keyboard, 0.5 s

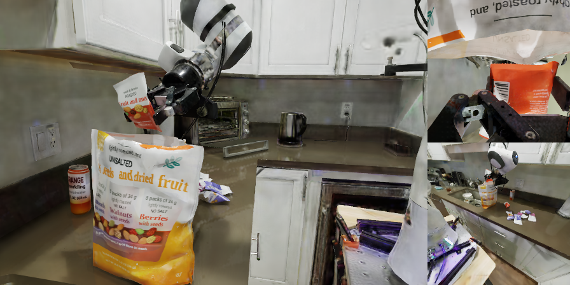R -133 57 469, -44 46 -77, 87 0 -49, 69. Camera 366, 0 21 98, 100 -1 0

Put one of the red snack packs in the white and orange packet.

> f1 s1 x40
